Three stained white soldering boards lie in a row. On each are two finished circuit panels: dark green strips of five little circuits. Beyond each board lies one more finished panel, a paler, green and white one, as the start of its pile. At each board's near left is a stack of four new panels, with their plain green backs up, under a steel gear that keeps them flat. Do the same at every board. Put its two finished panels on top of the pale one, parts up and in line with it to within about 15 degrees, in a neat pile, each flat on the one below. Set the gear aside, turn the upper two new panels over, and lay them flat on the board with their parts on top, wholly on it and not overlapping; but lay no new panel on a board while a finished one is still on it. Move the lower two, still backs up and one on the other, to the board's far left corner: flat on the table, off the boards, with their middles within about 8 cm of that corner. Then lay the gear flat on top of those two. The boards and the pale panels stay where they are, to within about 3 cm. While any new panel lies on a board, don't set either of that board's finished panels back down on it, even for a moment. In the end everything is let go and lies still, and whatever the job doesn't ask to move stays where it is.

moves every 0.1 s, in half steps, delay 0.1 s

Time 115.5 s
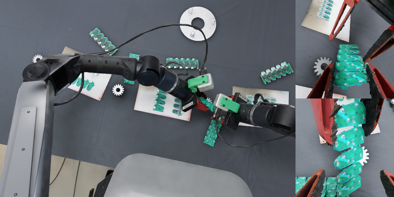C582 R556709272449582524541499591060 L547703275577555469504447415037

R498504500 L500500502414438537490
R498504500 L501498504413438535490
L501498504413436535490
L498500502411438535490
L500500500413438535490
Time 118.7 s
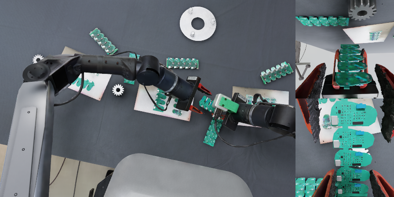C582 R556710272449582524542500591036 L547703276577555469539497592059

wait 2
L491494504
L481488508
R521508493499498494490 L459474519
R545518488498496490490 L443460529
R580522483493492477490 L451472529506502501500
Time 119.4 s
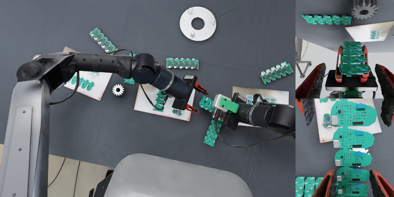C582 R557710272449583523539499592036 L543699276577555468539499592059

R610524481489488466490 L466488524509504502500
R629522483487484458490 L452508514516520509500
R640520485486482454490 L433518510526536515500
R637520483486484454490 L407526524539548520500
R633520482487484456490 L385532537548558525500
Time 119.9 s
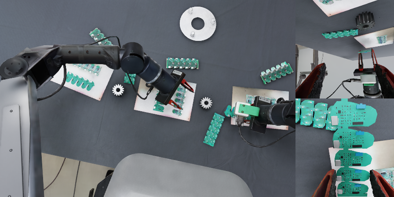C582 R586717267478597508523497597036 L528700279565566462559488580059

R601522487489488468490 L377534538549560528500
R576524490493494477490 L379534538551560528500
R539536492495496487490 L378534534551562526500
R514546491497500495490 L379534528551564526500
R503538493 L381532527549560526500
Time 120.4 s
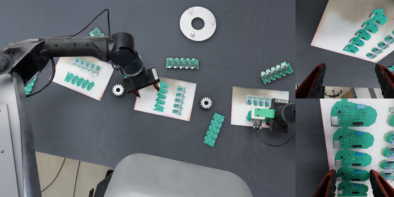C582 R606723265500600501515499599036 L497710286524593472595483526059

R497528497 L385532525546560525500
R498514500 L410532517535546519500
R500506498 L432528508523530513500
L464522502511516506500
L483520497
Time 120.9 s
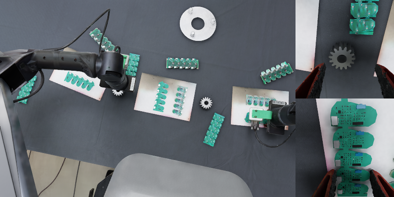C582 R606728264500600501515499599036 L476717292501600499598499481059

L496512499
L498506500
hold
hold
R500500500500500500514 L497510503
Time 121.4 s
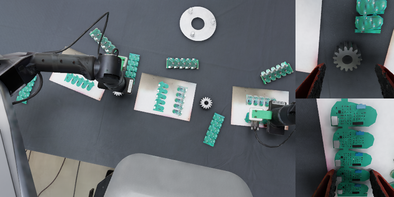C582 R606728264500600500515499599036 L474718291500600499598500480059

R500500500500500500514 L492518502
R500496500500500500509 L494534499
R500492500 L496544501
R496468499500504500500 L500538498
R492444500500508500500 L501526496
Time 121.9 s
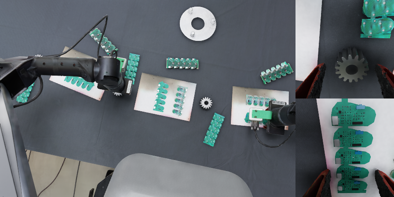C582 R605727264500600500515500599048 L473724292500600500598500480059

R472452496500530500506 L502512500502500500470
R457474491500552498506 L502506502502500500470
R434490486500564500500 L502502502500500500483
R417496485500574500500 L500502500500500500489
R410498482500578500500 L500502500500500500489
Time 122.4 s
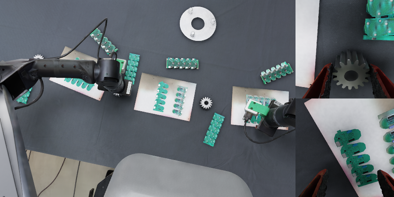C582 R596719262501600501559499581054 L473727291500600500598500480042

R410500482500576500500 L500502500500500500489
R410500482500576502500
R412500482500576502500
R412500482500576500500
R410500482498578500500
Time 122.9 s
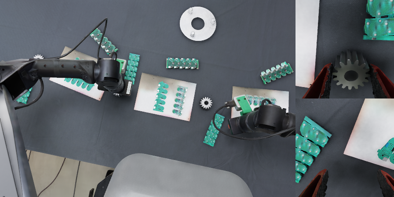C582 R576720258501600501599499514054 L473727291500600500598500480042

R419498483500566502500
R430498486500554502500
R455508489500532500500
R474516493500512500500
R491512494
